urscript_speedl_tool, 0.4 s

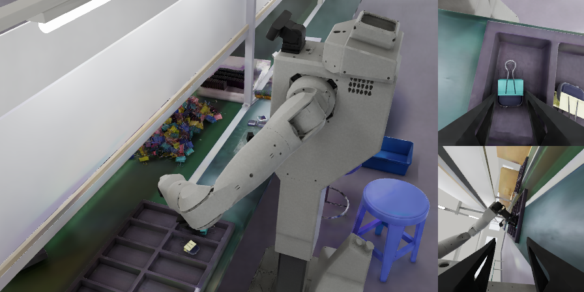R 118 1185 1644, -81 3 -58, -13 97 22, 56. L -78 1282 1326, 51 86 -10, -19 0 -98, 53. Camera 1304, 0 56 83, 100 0 0

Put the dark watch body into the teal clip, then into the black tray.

speedl(in_tool([0.000, 0.000, 0.000, 0.00, 0.00, 0.00]), a=5) # right
rq_move(95) # right
speedl(in_tool([0.053, -0.003, -0.073, 0.00, 0.00, 0.01]), a=5) # left
rq_move(101) # left
